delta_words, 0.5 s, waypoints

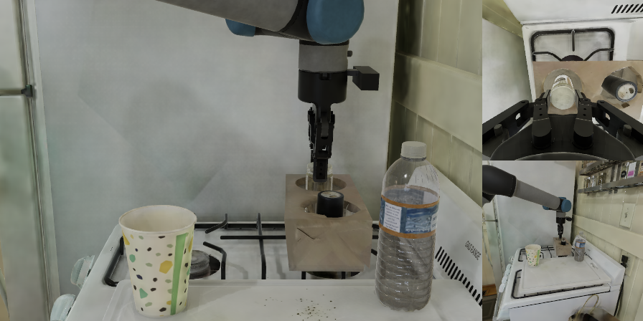R 124 270 922, -1 100 0, -3 0 -100, 40. Camera 429, 0 27 96, 100 0 0

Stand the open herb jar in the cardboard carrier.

R left 1 down 11 open 15
